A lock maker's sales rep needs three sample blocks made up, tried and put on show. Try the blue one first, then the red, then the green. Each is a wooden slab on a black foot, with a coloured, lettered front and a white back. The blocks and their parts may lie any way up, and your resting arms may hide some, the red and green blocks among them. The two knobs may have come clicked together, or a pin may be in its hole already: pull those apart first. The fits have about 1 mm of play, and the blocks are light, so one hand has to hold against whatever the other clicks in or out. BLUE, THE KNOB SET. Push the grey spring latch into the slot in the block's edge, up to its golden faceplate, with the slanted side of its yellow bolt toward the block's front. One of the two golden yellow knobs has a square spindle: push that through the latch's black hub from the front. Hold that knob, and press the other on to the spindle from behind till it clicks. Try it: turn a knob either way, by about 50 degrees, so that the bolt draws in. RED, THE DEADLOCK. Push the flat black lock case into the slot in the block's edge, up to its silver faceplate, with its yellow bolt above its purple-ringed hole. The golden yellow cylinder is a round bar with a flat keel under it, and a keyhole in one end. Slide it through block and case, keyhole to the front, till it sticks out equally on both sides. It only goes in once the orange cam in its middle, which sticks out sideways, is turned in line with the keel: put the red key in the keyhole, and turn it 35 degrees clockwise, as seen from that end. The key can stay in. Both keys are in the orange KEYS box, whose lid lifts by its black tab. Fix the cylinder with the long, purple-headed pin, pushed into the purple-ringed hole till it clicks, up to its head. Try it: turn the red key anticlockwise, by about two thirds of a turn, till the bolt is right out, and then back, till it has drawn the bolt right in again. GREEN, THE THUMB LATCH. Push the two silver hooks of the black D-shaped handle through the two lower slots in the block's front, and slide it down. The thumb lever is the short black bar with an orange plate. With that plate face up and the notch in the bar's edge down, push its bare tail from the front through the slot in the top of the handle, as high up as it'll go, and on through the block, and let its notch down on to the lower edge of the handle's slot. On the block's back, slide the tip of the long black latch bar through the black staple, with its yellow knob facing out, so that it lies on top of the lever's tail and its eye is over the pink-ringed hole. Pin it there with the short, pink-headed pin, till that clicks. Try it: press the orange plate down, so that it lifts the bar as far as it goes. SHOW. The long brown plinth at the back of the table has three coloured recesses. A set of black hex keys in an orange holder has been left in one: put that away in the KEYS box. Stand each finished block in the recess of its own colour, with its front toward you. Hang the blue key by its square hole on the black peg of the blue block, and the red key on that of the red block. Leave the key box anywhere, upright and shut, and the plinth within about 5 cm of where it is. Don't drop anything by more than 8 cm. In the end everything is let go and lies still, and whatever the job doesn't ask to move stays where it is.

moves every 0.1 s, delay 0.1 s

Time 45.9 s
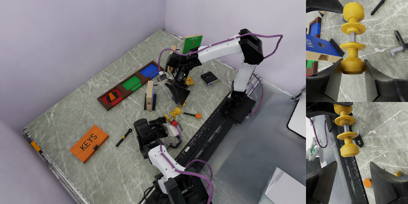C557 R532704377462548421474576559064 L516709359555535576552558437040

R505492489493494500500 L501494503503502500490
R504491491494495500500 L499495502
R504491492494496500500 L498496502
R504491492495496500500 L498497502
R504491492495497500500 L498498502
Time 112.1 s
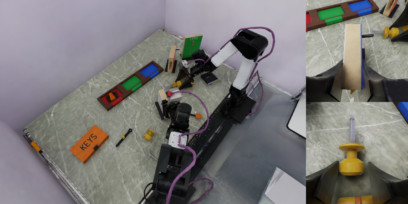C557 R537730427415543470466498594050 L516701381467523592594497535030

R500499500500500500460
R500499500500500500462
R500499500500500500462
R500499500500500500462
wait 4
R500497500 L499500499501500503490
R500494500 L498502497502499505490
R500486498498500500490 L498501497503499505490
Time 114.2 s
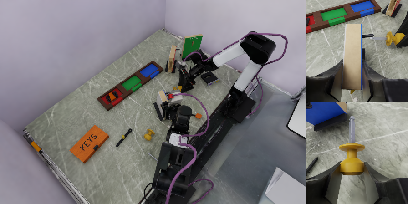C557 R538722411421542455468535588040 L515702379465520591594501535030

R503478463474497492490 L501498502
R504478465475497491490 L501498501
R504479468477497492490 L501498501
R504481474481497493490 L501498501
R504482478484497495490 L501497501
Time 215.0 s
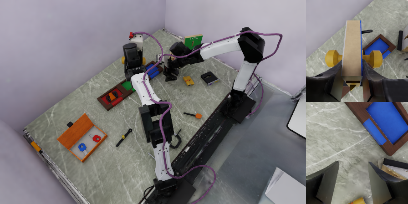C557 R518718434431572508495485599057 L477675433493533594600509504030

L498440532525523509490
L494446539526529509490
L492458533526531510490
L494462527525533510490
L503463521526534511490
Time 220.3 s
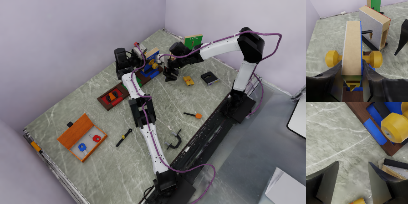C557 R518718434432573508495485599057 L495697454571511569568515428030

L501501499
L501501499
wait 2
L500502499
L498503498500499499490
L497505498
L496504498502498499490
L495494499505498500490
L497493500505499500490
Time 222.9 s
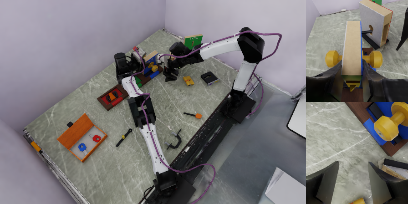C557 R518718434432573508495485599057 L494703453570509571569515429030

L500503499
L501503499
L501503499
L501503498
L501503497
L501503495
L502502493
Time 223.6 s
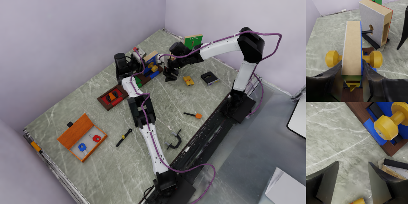C557 R518718434432573508495485599057 L494703453570509571569516429030

L503502491
L503503489497500498490
L502503490495500498490
L502503491495500497490
L501503492494500497490
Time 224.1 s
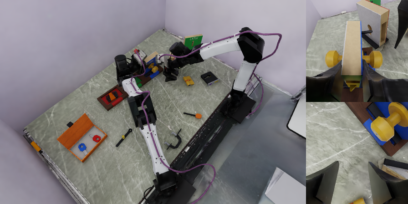C557 R518718434432573508495485599057 L495703451570507571568520430030

L501503492494500497490
L503504494493500497490
L506504495493500497490
L507505496492500498490
L507506497491500499490
L507507498490500500490
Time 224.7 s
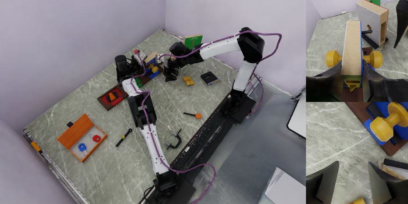C557 R518718434432573508495485599057 L495703451570507571568521430030

L506508499489499500490
L505508499489499500490
L504508500490499499490
L503507499491499498490
L502507499493499498490
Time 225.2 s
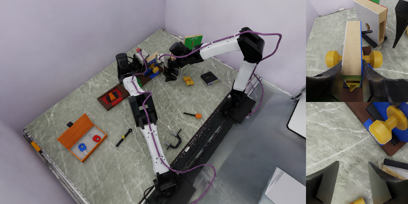C557 R518718434432573508495485599057 L496703451570512570567520429030

L503507499493500498490
L503507498493500497490
L502507498494500497490
L502508498495500497490
L503508498496501498490
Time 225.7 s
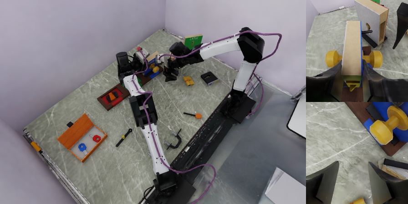C557 R518718434432573508495485599057 L497703451570514570568519429030

L503508498496501498490
L502508497496501498490
L502508497497500498490
L502508497497500498490
L502508497497501498490
L501508497497500498490
L501504498498500499490
L501501500500500500490
L501501500500500500540
L500501500500500500540
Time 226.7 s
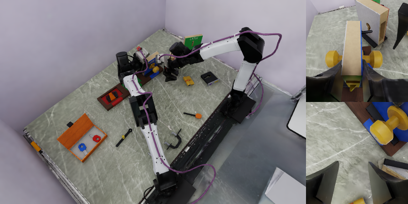C557 R518718434432573508495485599057 L496703451570514570568518429031

L500501500500500500540
L498501501501499502508
L498501501
L498501502502499502500
L498500502502499502500
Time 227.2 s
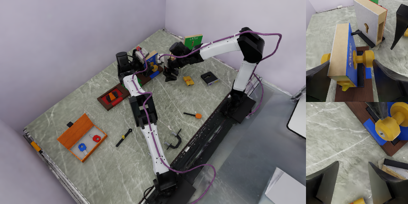C557 R518718434432573508495485599057 L497703451570514570568515428074

L498500502502499502500
L498500502502499502500
L498500502502499502500
L498500502
L498500501
hold
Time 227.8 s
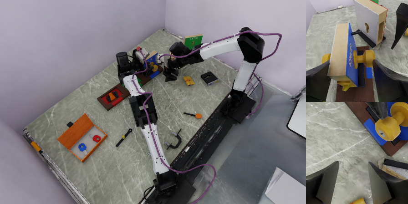C557 R518718434432573508495485599057 L497703451570514570568517428074

hold
L495498498
L492497495
L488494489
L485491485
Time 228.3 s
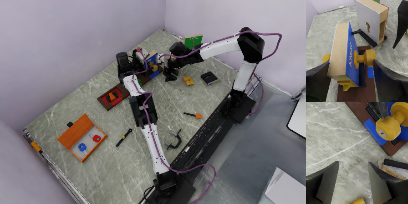C557 R518718434432573508495485599057 L496704451570514570568518429074

L484486482
L487479483
L493476487
L497475489503502500500
L498476490503503500500
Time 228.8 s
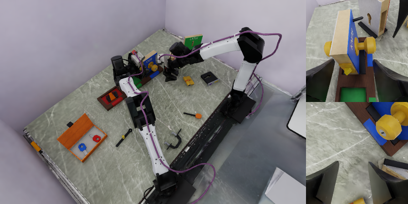C557 R518718434432573508495485599057 L490705447568516571570516430074

L497478489502503500500
L494476490503502501500
L493477489503502500500
L495476490503502500500
L498477492503502500500
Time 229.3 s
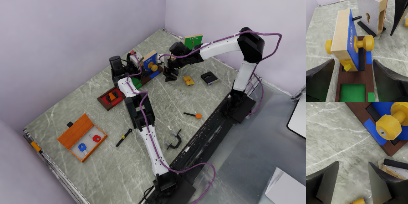C557 R518718434432573508495485599057 L489704444568516571569516430074

L500479494503502500500
L501481495502502500500
L501482496502502500500
L501481496502502500500
L501481496503502500500
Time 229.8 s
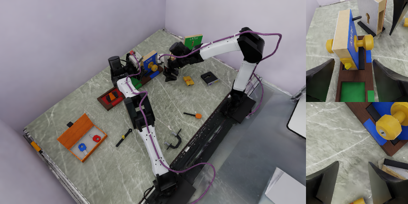C557 R518718434432573508495485599057 L488703444568516571569516430074

L500482497503502500500
L500484498
L499492499
hold
L499502501
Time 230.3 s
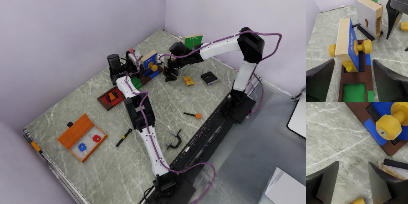C557 R518718434432573508495485599057 L489698443570514570568518429074

L500502501
L500502501
L500502501
L499502501
L499502501
L500502501
L500502501
L499502501
L497501500498498500482
L494500498497497500482
L487498493494494499487
L480496489492491498500
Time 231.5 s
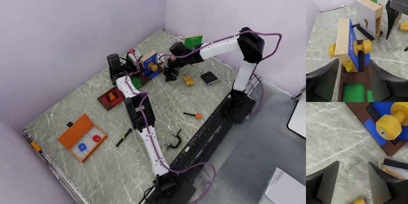C557 R518718434432573508495485599057 L488698442570515570568517429057

L473492483490487498500
L470488479489485498500
L469487472486483497500
L468490468484482496500
L478498475486486496500
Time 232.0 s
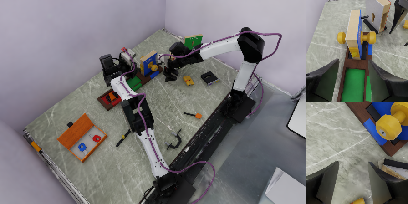C557 R518718434432573508495485599057 L478694436560520577577510437056

L479503472484486495500
L479507469483485495500
L483510469483486495500
L480505464483484495500
L479501460483483495500
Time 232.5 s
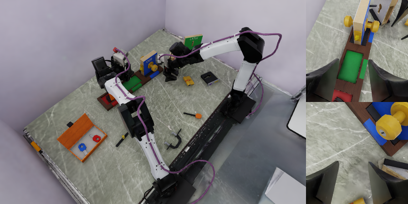C557 R518718434432573508495485599057 L469692427549530582586498449056

L483503463484485495500
L484505460483484495500
L485507457483484495500
L489511459483485494500
L489510456483485494500
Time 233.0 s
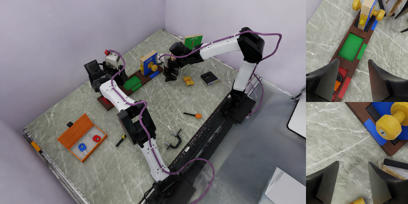C557 R518718434432573508495485599057 L462689414536541584593489466056

L490508454483484494500
L493510455483485494500
L494510452483485494500
L495510450483485494500
L498513451483486494500
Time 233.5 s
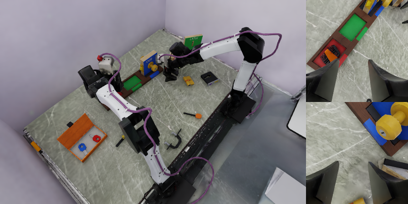C557 R518718434432573508495485599057 L457688399524552582597481484056

L498514449482485494500
L498515448483485494500
L498516452484486494500
L490522455485485496500
L482526459487485498500
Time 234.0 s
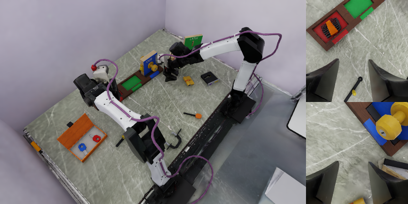C557 R518718434432573508495485599057 L454688382514563576597475503056

L480529464489486499500
L475531467491486501500
L471530471493487503500
L467528474494487505500
L474520482496490505500
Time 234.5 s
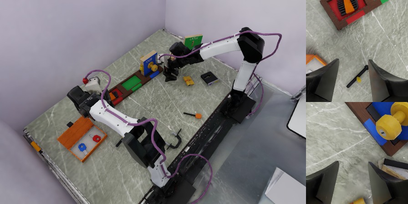C557 R518718434432573508495485599057 L445697369503571571595476520056

L473521481496490506500
L473525479496490506500
L469530473495488506500
L474524478496490505500
L474522477496490505500
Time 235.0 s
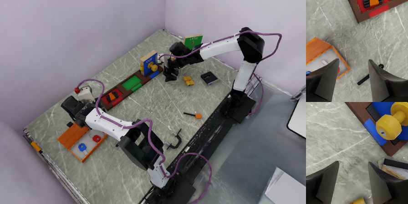C557 R518718434432573508495485599057 L435703361490573568593482533056

L474524476496490506500
L471530470495488505500
L469533464494487506500
L469531463494487506500
L471532464494488506500
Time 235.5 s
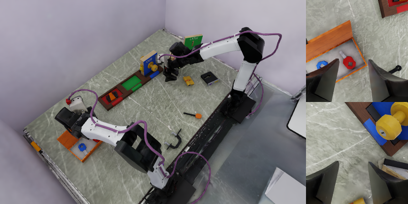C557 R518718434432573508495485599057 L425708351478574563588488546056

L480526475495492505500
L483525477495492504500
L486525479495493504500
L488527477495493503500
L488527476495493502500
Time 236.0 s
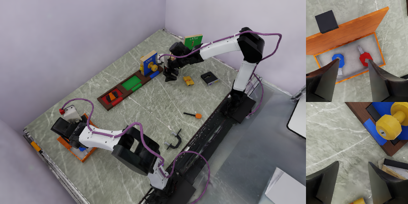C557 R518718434432573508495485599057 L418713342467574558583494555056

L489524480495494502500
L492521485495496502500
L495522487495497501500
L497524487495497500500
L497524485496496499500
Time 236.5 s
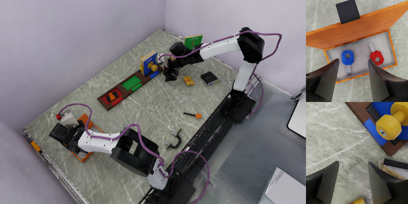C557 R518718434432573508495485599057 L414714337461574555580498560056

L497525485496496499500
L497525486496496499500
L499523489496497499500
L501522492496498499500
L502522493496499498500
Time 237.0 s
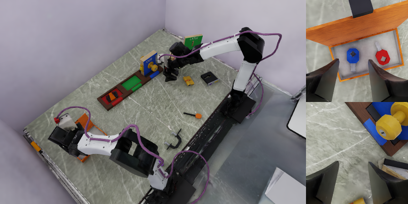C557 R518718434432573508495485599057 L413716334459574553578499562056

L502522494496499498500
L502521494496499498500
L502521494496499498500
L503519495497499498500
L502513496
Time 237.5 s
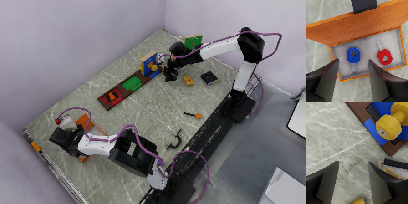C557 R518718434432573508495485599057 L413719333459576551578500563056

L500504498
L497498500
L498497500
L499498500
hold
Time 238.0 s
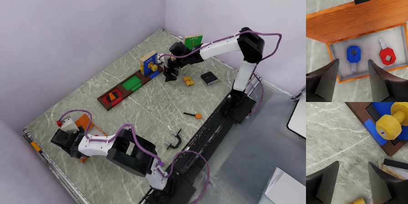C557 R518718434432573508495485599057 L413721332459576550578500563056

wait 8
L500502503500500500492
L500505505500500500492
L498511506500499500494
L497516507
L497519506500497499500
L499519506499497499500
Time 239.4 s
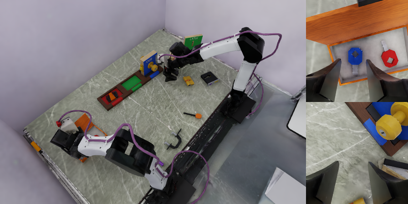C557 R518718434432573508495485599057 L412723333458576550577501563048

L500517506499497499500
L501516507
L502514506
L502515505500497498500
L503514504500497498500
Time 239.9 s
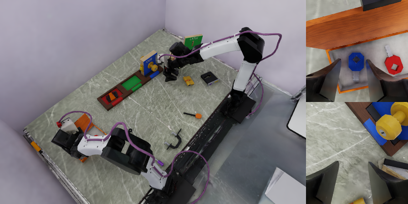C557 R518718434432573508495485599057 L410727334457576549577502564048

L503513504500497498500
L505512504
L505510504
L505509504
L505509503
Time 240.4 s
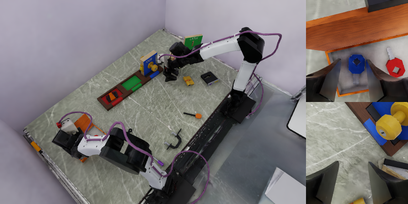C557 R518718434432573508495485599057 L410728334456576548575502566048

L505509503
L505508503
L504506502
L501502500
hold
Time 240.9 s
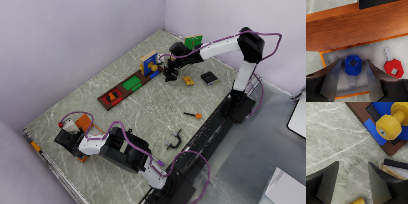C557 R518718434432573508495485599057 L411730335457577548575501566048

L501501499499500500460
L501501499499500500460
L501501499499500500464
L501501499499500500469
L501501499499500500469
